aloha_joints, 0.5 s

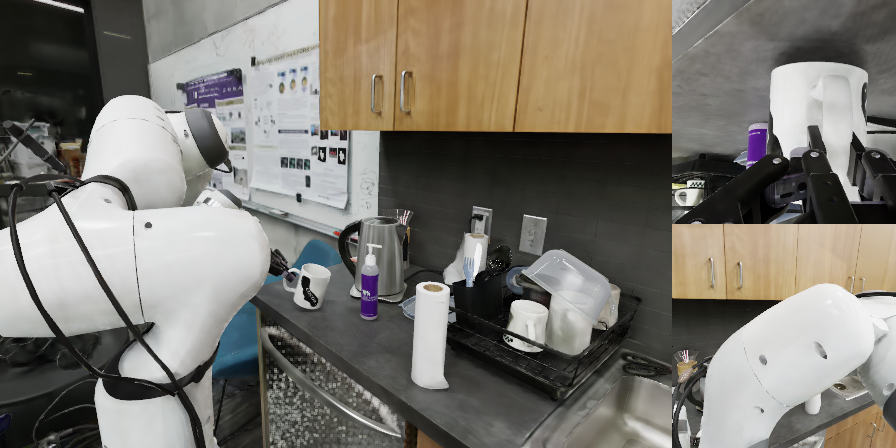R joints 71 61 -23 -71 -30 113 120, 527 482 91, 50 -55 -67, 73 68 -1, 18. Camera -104 -398 517, 66 71 -24, 73 -68 0
[1.245, 1.056, -0.397, -1.247, -0.531, 1.975, 2.099, 0.20]

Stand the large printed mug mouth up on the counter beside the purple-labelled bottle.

[1.307, 1.249, -0.457, -1.065, -0.611, 1.861, 2.147, 0.00]
